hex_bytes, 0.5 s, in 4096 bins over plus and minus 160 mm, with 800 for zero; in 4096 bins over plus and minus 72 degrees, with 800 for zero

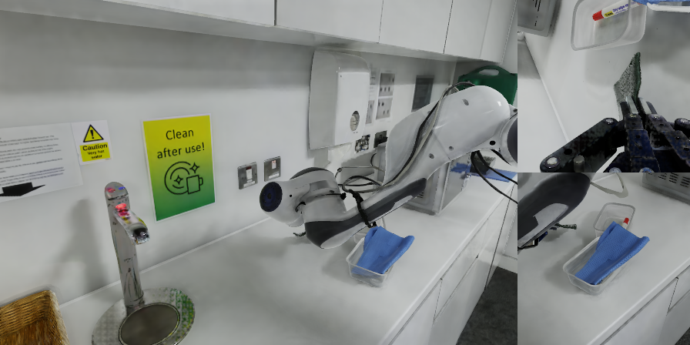R 207 435 813, 54 55 63, -11 79 -60, 6. Camera 523, 0 30 95, 100 1 0

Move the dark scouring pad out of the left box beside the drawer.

7ED9638AE8078007FAC0F
